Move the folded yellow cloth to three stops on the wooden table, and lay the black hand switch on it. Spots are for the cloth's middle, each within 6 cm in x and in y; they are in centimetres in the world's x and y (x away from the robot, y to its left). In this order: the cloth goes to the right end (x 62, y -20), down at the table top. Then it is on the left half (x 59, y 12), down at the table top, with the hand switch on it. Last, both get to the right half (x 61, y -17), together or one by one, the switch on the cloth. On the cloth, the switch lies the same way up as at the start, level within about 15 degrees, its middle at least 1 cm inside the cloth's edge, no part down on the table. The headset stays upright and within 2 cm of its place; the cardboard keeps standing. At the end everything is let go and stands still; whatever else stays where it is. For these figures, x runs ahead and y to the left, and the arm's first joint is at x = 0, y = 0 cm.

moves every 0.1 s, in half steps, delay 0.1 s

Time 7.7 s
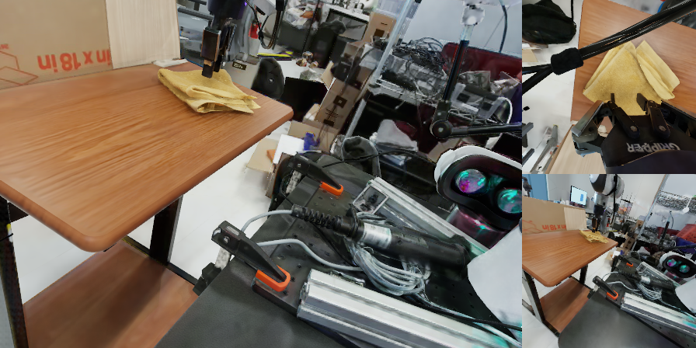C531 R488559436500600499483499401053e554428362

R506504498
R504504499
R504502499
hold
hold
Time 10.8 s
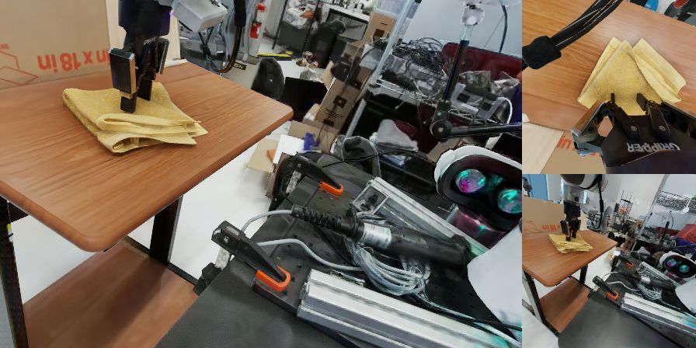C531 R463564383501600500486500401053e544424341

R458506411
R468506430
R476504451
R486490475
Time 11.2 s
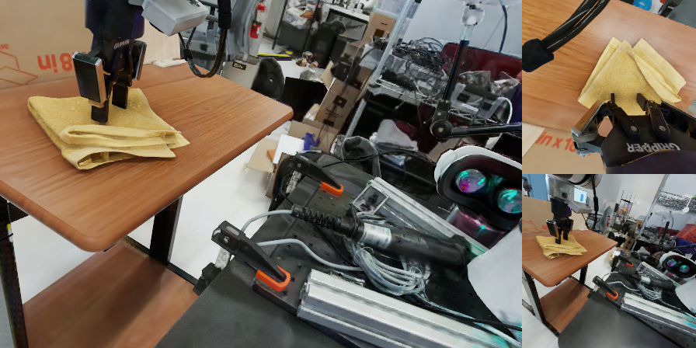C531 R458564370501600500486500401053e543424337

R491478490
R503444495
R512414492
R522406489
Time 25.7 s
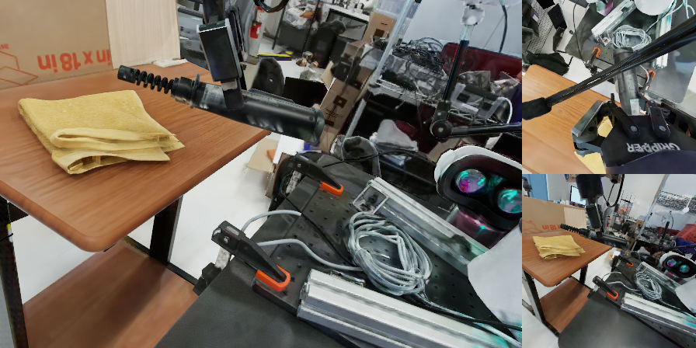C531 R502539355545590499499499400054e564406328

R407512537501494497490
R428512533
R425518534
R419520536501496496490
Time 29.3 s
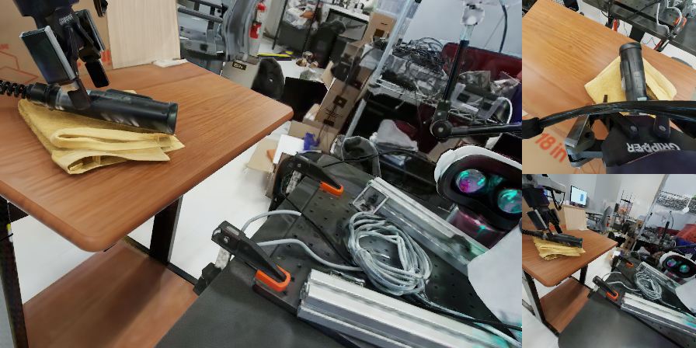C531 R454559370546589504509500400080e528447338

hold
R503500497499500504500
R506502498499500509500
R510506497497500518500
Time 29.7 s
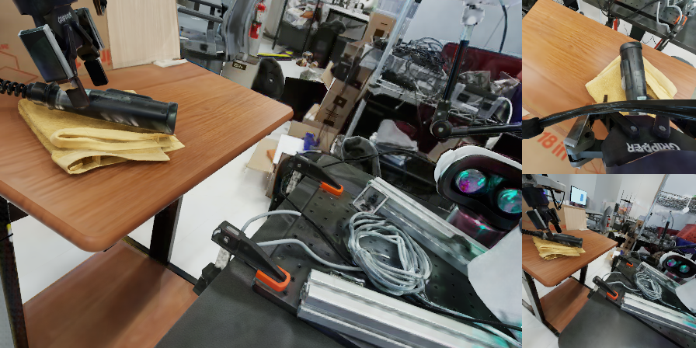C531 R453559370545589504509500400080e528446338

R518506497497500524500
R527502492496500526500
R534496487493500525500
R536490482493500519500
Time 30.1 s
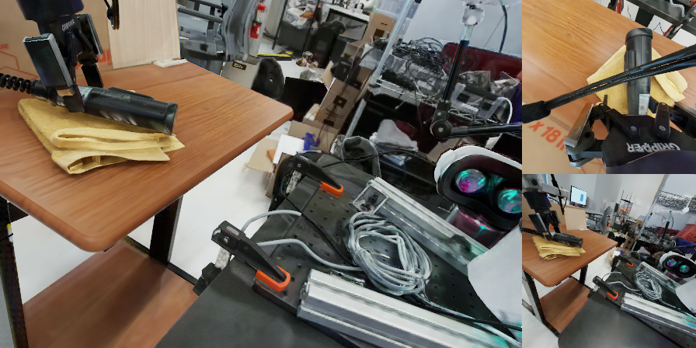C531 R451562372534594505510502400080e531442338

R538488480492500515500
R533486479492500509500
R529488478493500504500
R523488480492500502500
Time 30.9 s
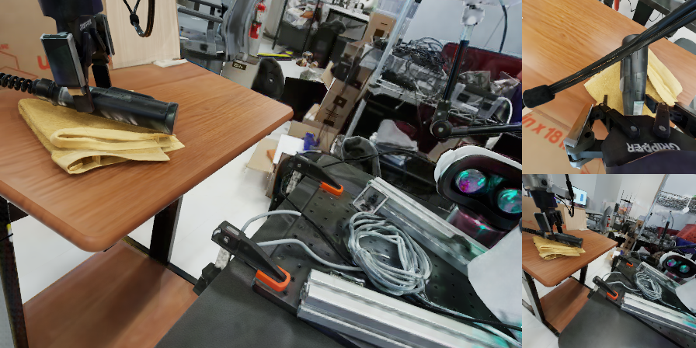C531 R454561370526596503508501400080e536434339

R508504498
R500504500
R496504501
R494502502
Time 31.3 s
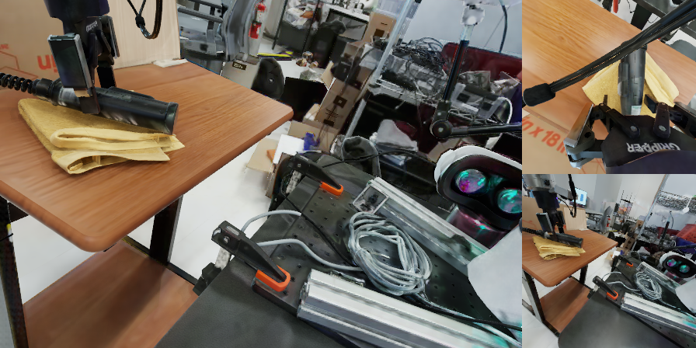C531 R456560369526596502509500400080e537432339

R494502502
R494502502
R494502502
R494502502
R494502502
R494502502
R496502501
R496504501
R496504501
R498504501
R498504501
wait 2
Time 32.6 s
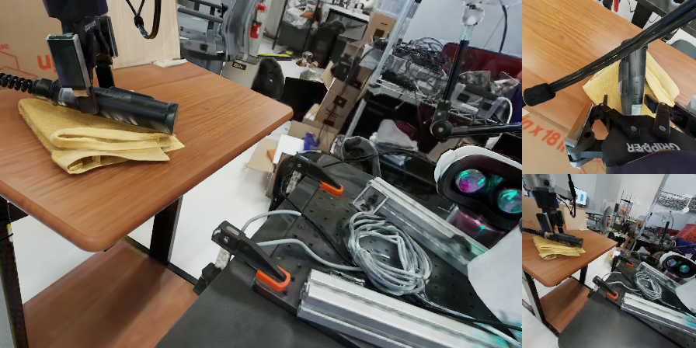C531 R456561370526597502509500400080e537433339

hold
hold
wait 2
R502512499
R502524499
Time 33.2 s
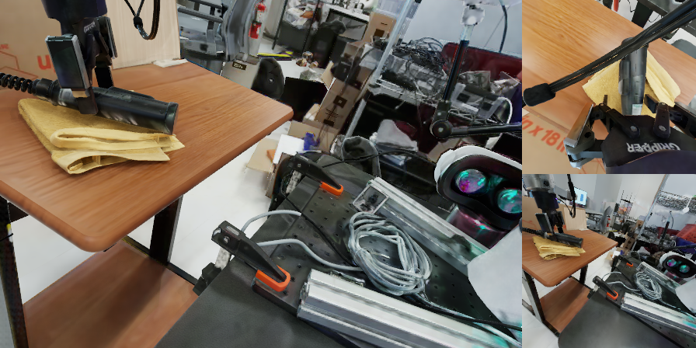C531 R455561370526597502509500400080e536433339

R502530499
R501532502
R500524506
R500518513
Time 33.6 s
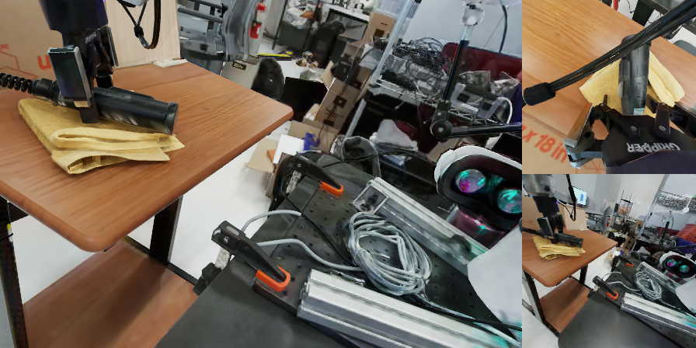C531 R456565369527596502509499400080e535434339

R511510534
R522508556
R535508579
R546508595
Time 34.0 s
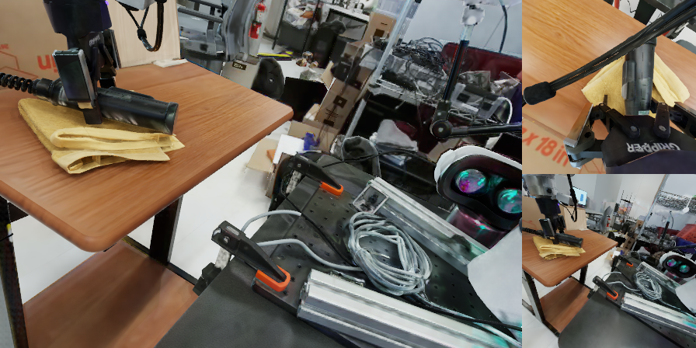C531 R457565372527596502509499400080e536435341

R550510593
R554510592
R555508590
R553508582
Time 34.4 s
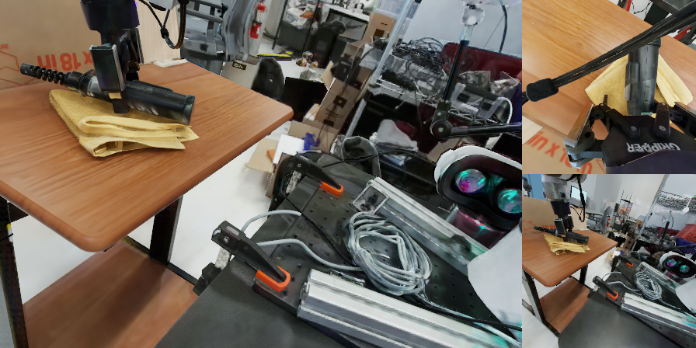C531 R463565386526596501508499400080e538435345

R555506583
R558506585
R556506581
R558506585
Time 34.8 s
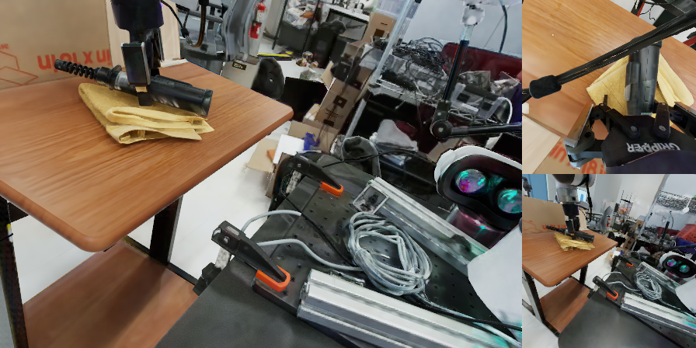C531 R469566398526596501508498400080e540435350

R556506587
R553506584
R554506586
R553506590
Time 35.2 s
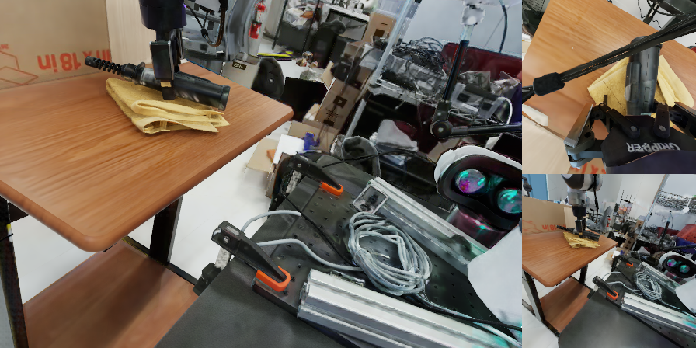C531 R476566410526597500508498400080e542435354

R548506588
R547506592
R546506595
R536506581
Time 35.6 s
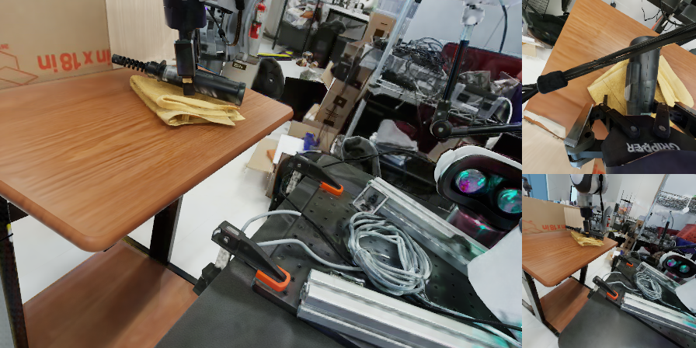C531 R483566421526597500508498400080e544436358

R530506568
R523506556
R519506547504496499500
R519506540503496497500
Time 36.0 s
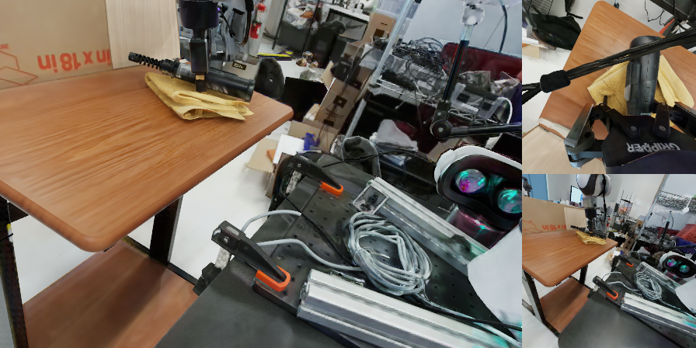C531 R487566430525597500508498400080e546437362

R517504535
R515500529
R515494522
R514488519
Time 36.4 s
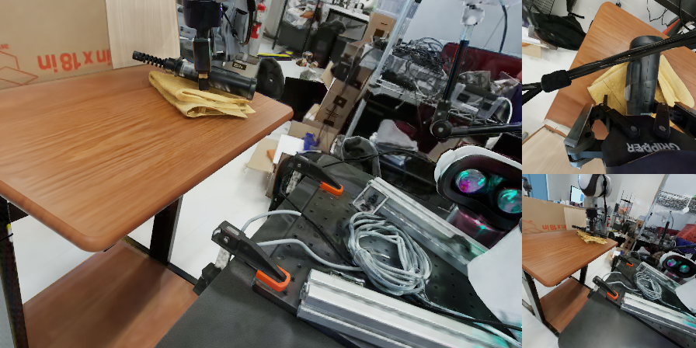C531 R487566433525597500508498400080e546438363

R514456517
R513428515
R512388513
R514360510
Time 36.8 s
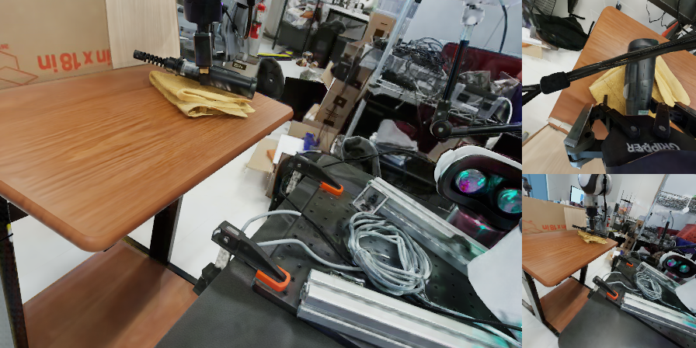C531 R487562434525597500508498400080e547437363

R517366507
R520388502
R521432500
R523466499
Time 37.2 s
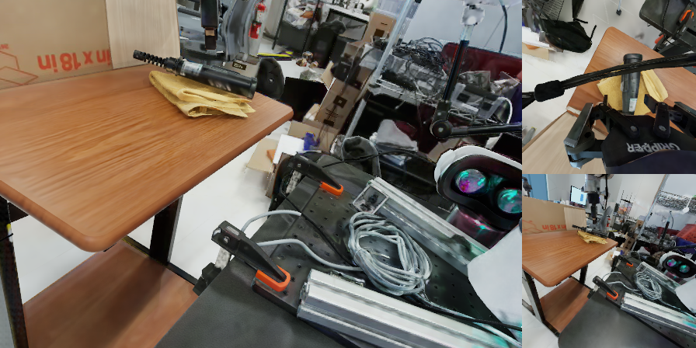C531 R486544435525597501508499400080e550430360

R522488497
R520496498
R520496498
R521496500
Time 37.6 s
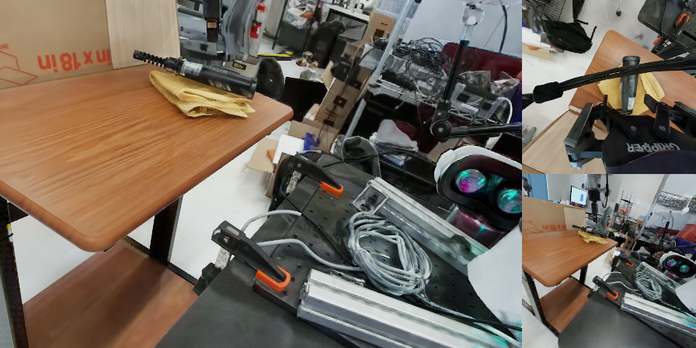C531 R486542435525597501508498400080e551429359

R519494500
R515492500
R510490499
R505492496
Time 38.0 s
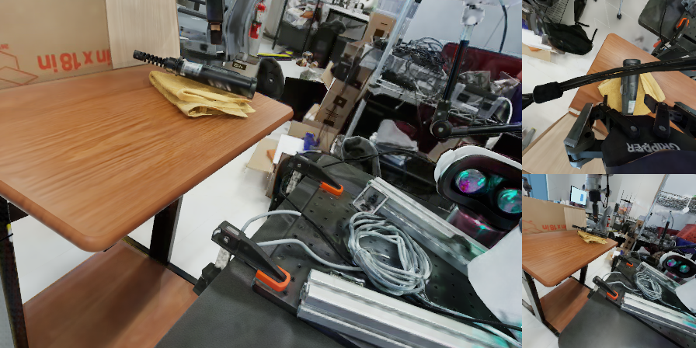C531 R488542435527596501509499400080e551429359

R501494497
hold
hold
hold
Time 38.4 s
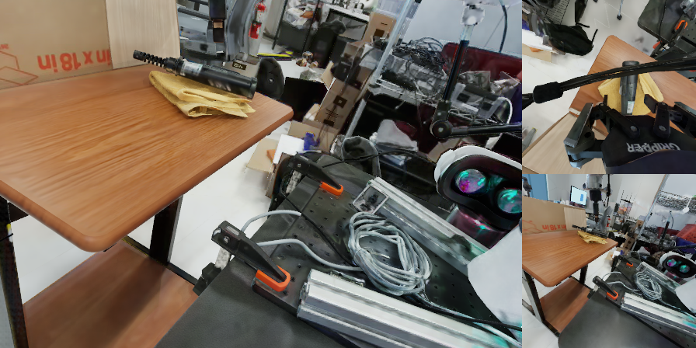C531 R489541435527596502509499400080e552427359

hold
hold
hold
R496502501
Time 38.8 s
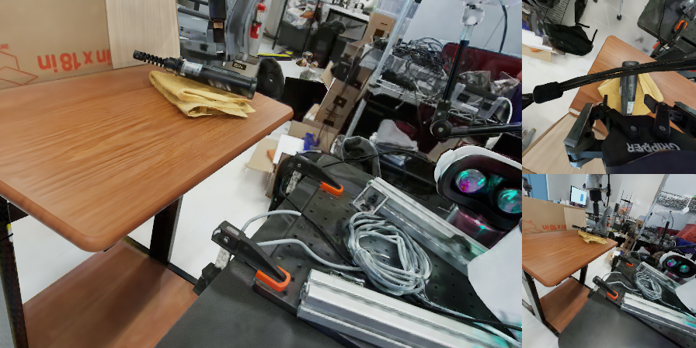C531 R489541435527596501509499400080e552427359

hold
hold
hold
hold
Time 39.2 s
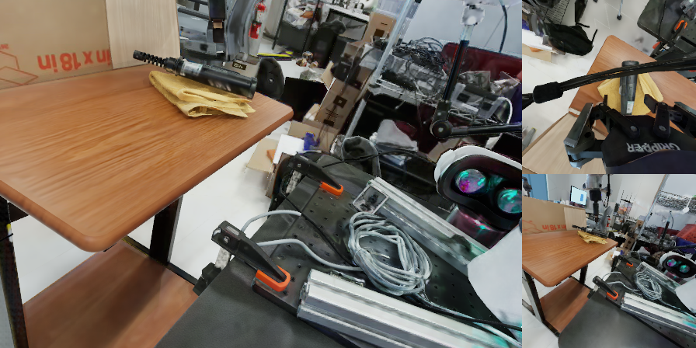C531 R489541435527596502509499400080e552427358

hold
hold
hold
hold
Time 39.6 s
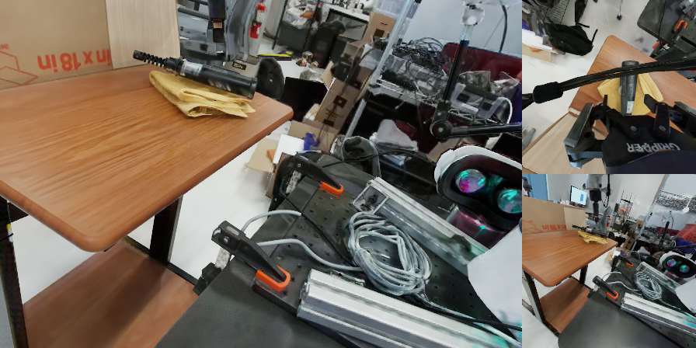C531 R489541435527596502509499400080e552427358

done
